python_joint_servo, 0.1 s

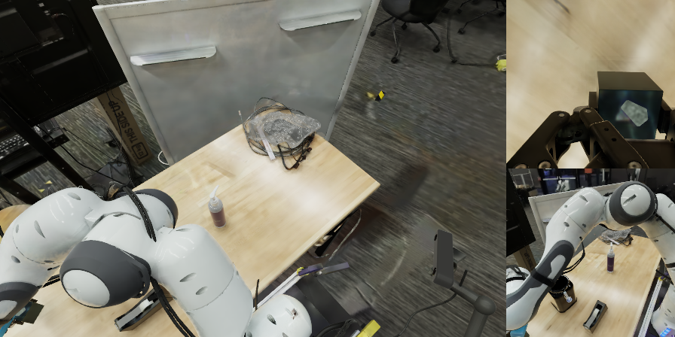R joints 0 42 48 -99 -35 125 23, 493 438 67, -4 2 -100, -61 79 4, 51. Camera 7 -6 946, 42 -35 -84, -64 -77 0
arm.servo_j([-0.004, 0.736, 0.841, -1.736, -0.619, 2.174, 0.397])
arm.gripper.move(0.051)

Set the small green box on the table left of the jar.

arm.servo_j([0.052, 0.757, 0.790, -1.737, -0.679, 2.210, 0.460])
arm.gripper.move(0.011)
